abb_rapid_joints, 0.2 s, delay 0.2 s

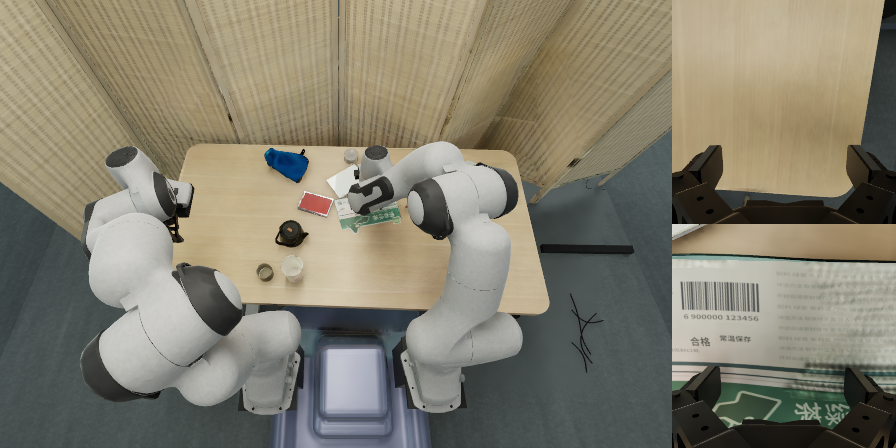R joints 3 30 12 -124 -12 152 -31, 533 -87 23, -2 0 -100, 19 -98 -1, 85. L joints 11 -19 24 -144 10 126 72, 348 496 258, 0 0 -100, -100 -1 0, 85. Camera -141 31 1173, 47 1 -88, -1 -100 -1
T_ROB_R: MoveAbsJ [3.4,29.7,12.5,-123.8,-11.9,151.6,-31.0], vmax, fine, tool0;
T_ROB_R: g_MoveTo 84.6;
T_ROB_L: MoveAbsJ [10.9,-19.5,24.1,-144.4,9.6,125.9,72.1], vmax, fine, tool0;
T_ROB_L: g_MoveTo 85.0;

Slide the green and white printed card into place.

T_ROB_R: MoveAbsJ [4.4,32.7,11.5,-121.5,-13.3,153.0,-29.6], vmax, fine, tool0;
